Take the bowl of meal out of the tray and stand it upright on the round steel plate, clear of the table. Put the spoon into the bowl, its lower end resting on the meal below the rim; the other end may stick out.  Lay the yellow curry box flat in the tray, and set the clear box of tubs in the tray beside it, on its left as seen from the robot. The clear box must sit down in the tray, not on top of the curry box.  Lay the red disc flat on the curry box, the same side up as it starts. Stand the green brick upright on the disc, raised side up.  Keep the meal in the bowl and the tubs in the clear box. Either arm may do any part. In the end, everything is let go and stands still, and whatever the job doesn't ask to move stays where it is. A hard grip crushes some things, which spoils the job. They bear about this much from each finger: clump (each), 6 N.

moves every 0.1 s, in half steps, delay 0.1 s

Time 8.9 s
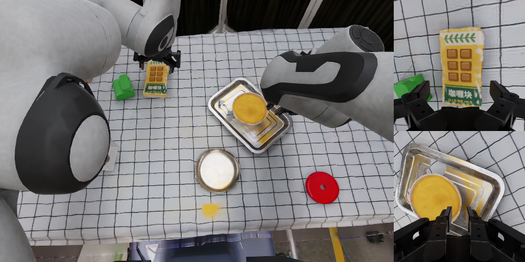C568 R556668336482598510585521452022e561533241 L465679378480598501598520495085e448563275

L498504502
hold
hold
hold
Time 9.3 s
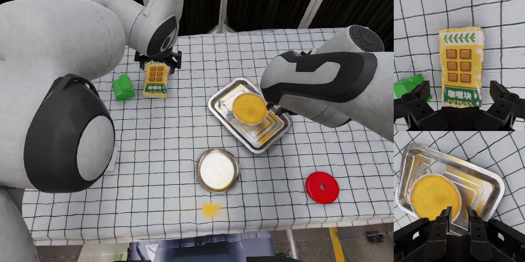C568 R556668336482598510585521452022e561533241 L465680378479598501598521495085e449563276

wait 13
R498516500
R496532502
R496544502
R496552506
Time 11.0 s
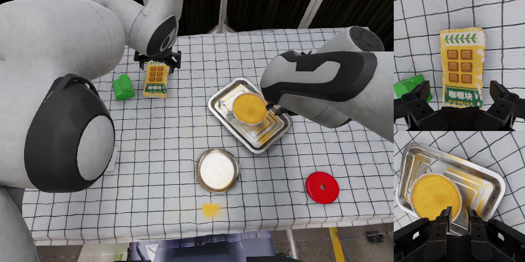C568 R555669336481598510585521452022e560533242 L465680378479598501598521495085e449563276

R498554508
R497544510
R497538512
R497534516
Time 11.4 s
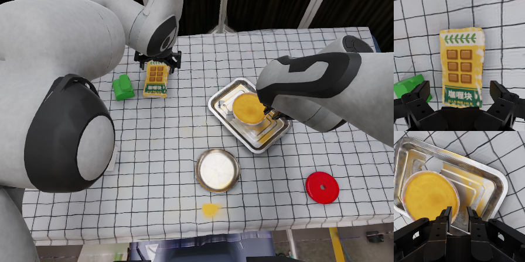C568 R555675335481598509585521452022e559535245 L465680378479598501598521495085e449563276

R497532518
R499532518
R499534518
R499530518
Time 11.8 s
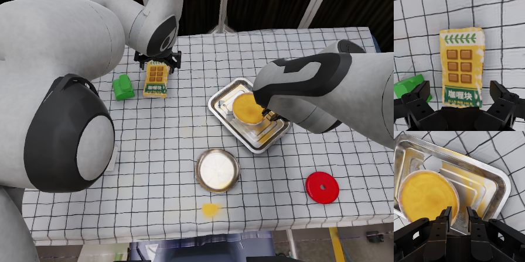C568 R554677335481598509585521452022e558536247 L465680378479598501598521495085e449563276

R501524516
R501518516
R503516516
R503514516
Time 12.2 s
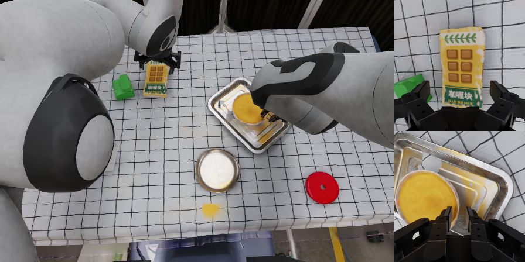C568 R554679335482598509586521452022e558537249 L465680378479598501598521495085e449563276

R503514514
R503514512
R503510508
R502506504
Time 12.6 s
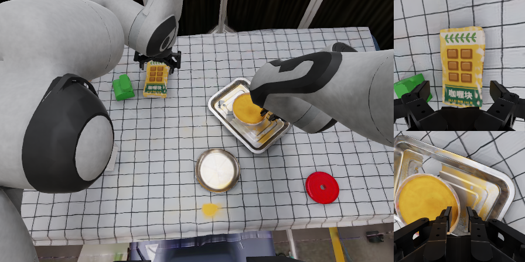C568 R554681337482598510585521452022e557537251 L465680378479598501598521495085e449563275

hold
hold
R498496500
R498496498
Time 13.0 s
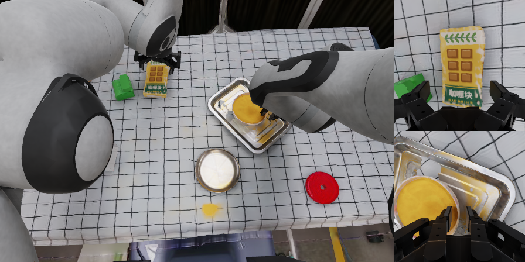C568 R554681337482598510586521452022e557538252 L465680378479598501598521495085e449563275

R500496498
R500496498
R500496498
R500496498
R500496498
R500496498
R500496498
R500496498
R500496498
R500498496
R500498496
R500500496
R500500496
R500500494
R500500496498500500478
R500500496498500500478
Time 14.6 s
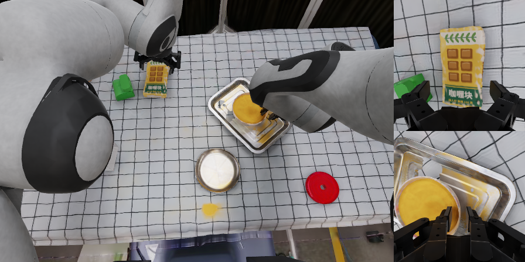C568 R554681337482598510586521453021e557538251 L465680378479598501598521495085e449563275

R500500498498500500481
R500500498498500500491
R500502498498500500495
R500502498498500500495
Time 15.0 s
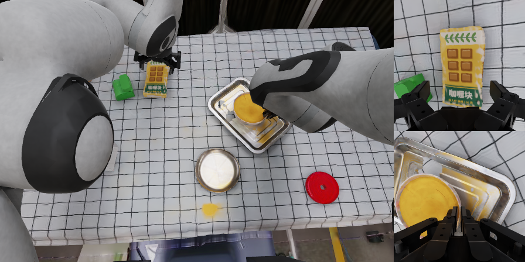C568 R554680337482598510585521453006e558538251 L465680378479598501598521495085e449563275

R500502498498500500495
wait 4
R500490498
R500476498
R498458498500496500495
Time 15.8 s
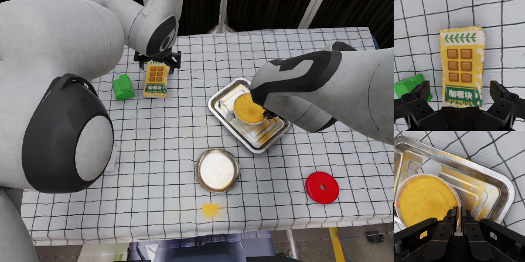C568 R554680337482598509586520453006e558537251 L465680378479598501598521495085e449563275

R494440500502492500495
R479426489504482502495
R465416476506476502495
R451422455506468502495
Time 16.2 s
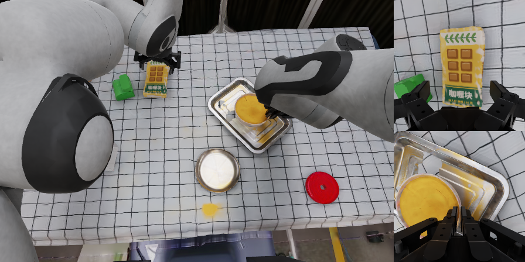C568 R555676335482598506589519458006e559536247 L465680378479598501598521495085e449563275

R442432438506464502495
R446446438508466502495
R444458434508464502495
R442466432508460502495
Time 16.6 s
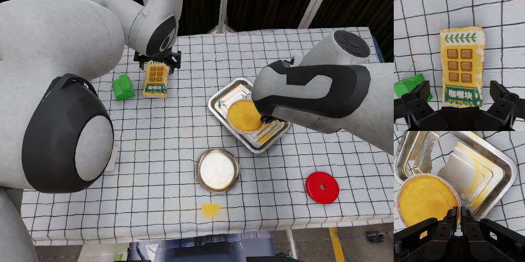C568 R547669325481598502595519474006e561531236 L465680378479598501598521495085e449563275

R446470438508462502495
R442474436508460504495
R440476434508458504495
R446478440508462504495
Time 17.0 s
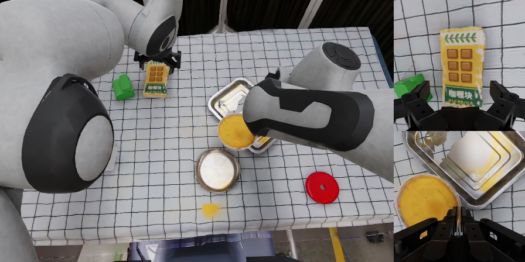C568 R541668316481598498598519489006e561530230 L465680378479598501598521495085e449563275

R444486438510462505495
R442494438510460505495
R453494455510468503495
R458504465510470505495
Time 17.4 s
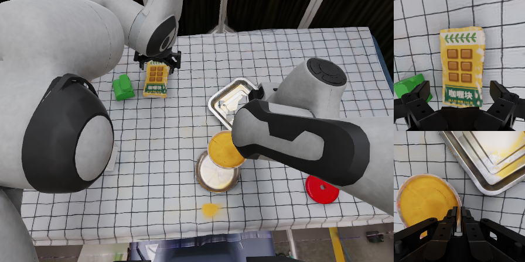C568 R533669303481598493598520509006e562529225 L465680378479598501598521495085e449563275

R463510478512472505495
R473510490512478505495
R476516500512482505495
R479520511512484505495
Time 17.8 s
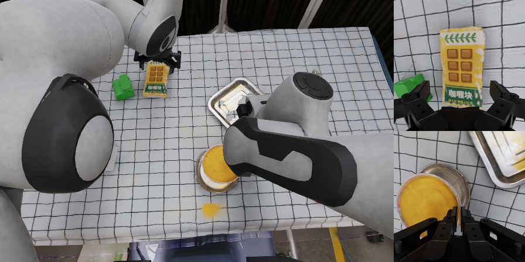C568 R530672298482598490596520520006e561528224 L465680378479598501598521495085e449563275

R481522517512488505495
R483524521510492505495
R485522523510496505495
R486522525510496503495
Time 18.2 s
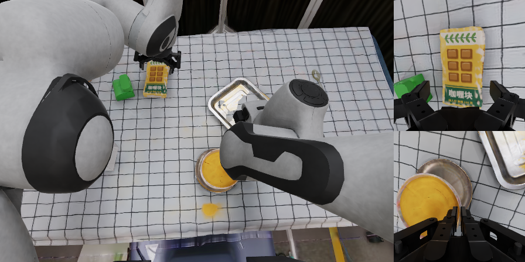C568 R529675296481598490595521525006e560529226 L465680378479598501598521495085e449563275

R486514527510498503495
R484514527510498503495
R484512527510498505495
R482512529510498505495
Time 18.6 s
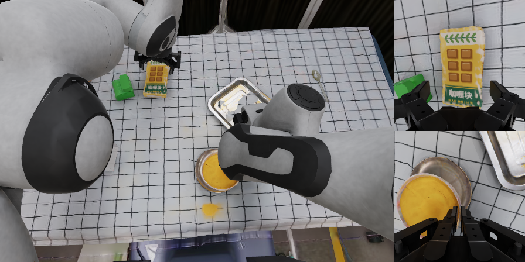C568 R529678296482598490594520526006e559529229 L465680378479598501598521495085e449563275

R484508529510500503495
R484504529510500503495
R484500531510500503495
R482498531510500503495
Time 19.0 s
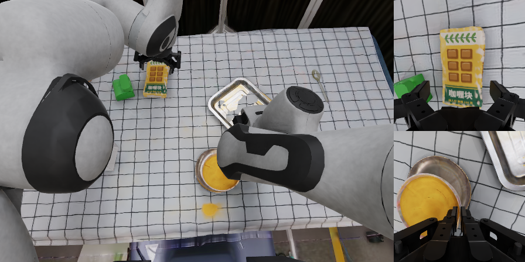C568 R530680295481598490594521526006e558530230 L465680378479598501598521495085e449563275

R482496531510500503495
R482496531510500503495
R484498525508498502495
R491500515506498502495
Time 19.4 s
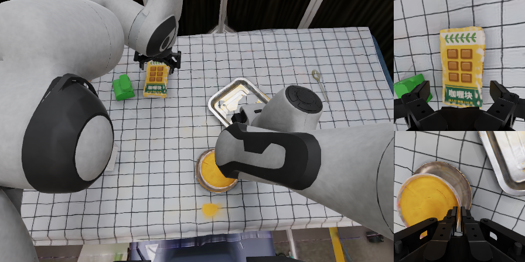C568 R528679298481598492594521526006e557530231 L465680378479598501598521495085e449563275

R498502508
hold
hold
hold
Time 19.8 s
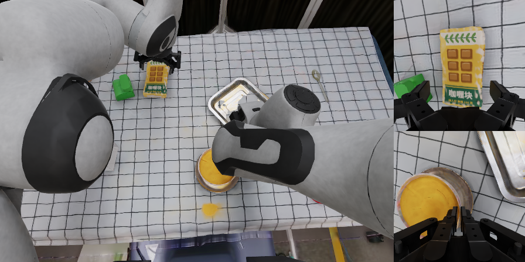C568 R527680299480598494594521527006e556530232 L465680378479598501598521495085e449563275

hold
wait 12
R500496498500500500540 L502514502
R502496498500500500540 L502528504
R504484498500500500538 L502542506
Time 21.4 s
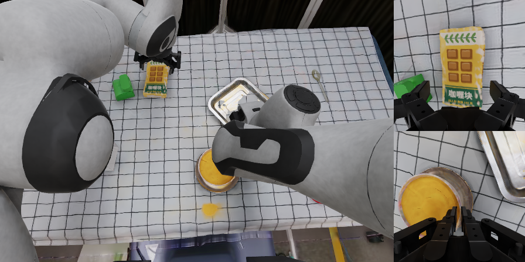C568 R527679300480598495594521527017e557530231 L465681378479598501598521495085e449564276

R506478498498500500530 L501552508
R514462495498506498521 L501548510
R523450489496510496512 L499540512
R545442485495518492500 L499528512
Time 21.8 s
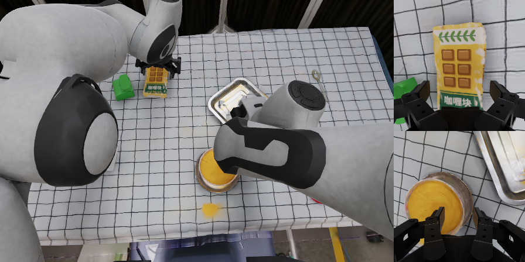C568 R527675302479598497594521527045e559529228 L464688378480598500598520495085e449567278

R563438482495524490500 L497518514
R571444478497526490500 L495510512
R584454477497528488500 L493506512
R592464476495530488500 L491504511500500500500
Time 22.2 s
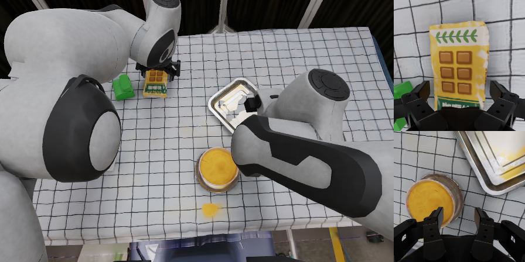C568 R536665302482598499597518517046e564528216 L463691378480598500598520495085e449569279

R596470476495530486500 L489502511
R600476478495530486500 L489504509500500492500
R601478480495532486500 L491506509501500486500
R601482480495532486500 L494508508499500480500
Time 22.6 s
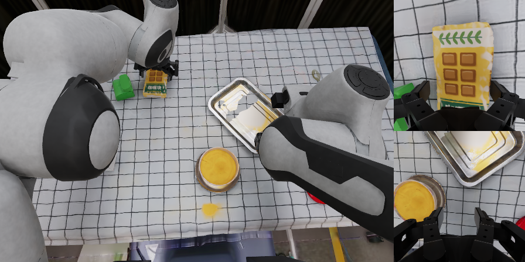C568 R548661302486599502599514505046e567528208 L462692379480598501598520495085e448569279

R603484480493532486500 L498512502498498474500
R603486480493532486500 L502514498496498470500
R601488482493530488500 L506516494496498468500
R597492484493530488500 L508512495498500476500
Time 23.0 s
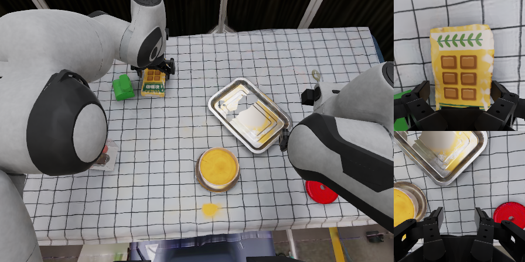C568 R563657301490599503599510490046e567528202 L460693380491600500599509495085e444570280

R589494484493528488500 L508508493499500484500
R579498487491524487500 L512504493499500490500
R565498488491520489500 L514500493499500492500
R553500491491518489500 L514498493498498494500
